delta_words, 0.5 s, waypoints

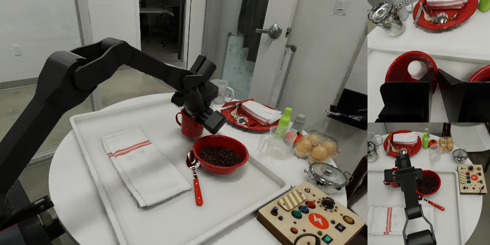R 83 367 671, 34 74 58, 69 22 -69, 5. Camera 461, 3 50 87, 100 -5 0

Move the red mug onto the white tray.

R right 1 up 11 away 1 tipaway 1 tipright 1 close 5
